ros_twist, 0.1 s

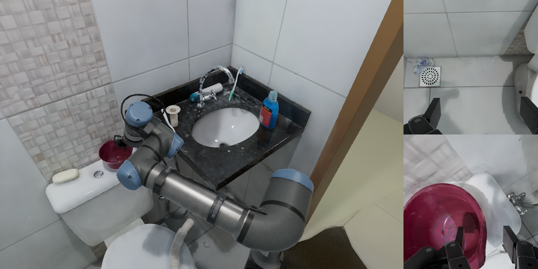R 622 -196 -36, 49 2 -87, -46 -84 -28, 46. L 371 363 -70, 47 1 -88, 2 -100 0, 88. Camera -118 1 701, 60 -43 -68, -58 -81 1

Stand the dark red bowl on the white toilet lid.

right_twist: {linear: {x: 0.016, y: -0.004, z: -0.026}, angular: {x: 0.00, y: 0.00, z: 0.00}}
right_gripper: {position: 0.034}
left_twist: {linear: {x: 0.000, y: 0.000, z: 0.000}, angular: {x: 0.00, y: 0.00, z: 0.00}}
left_gripper: {position: 0.088}
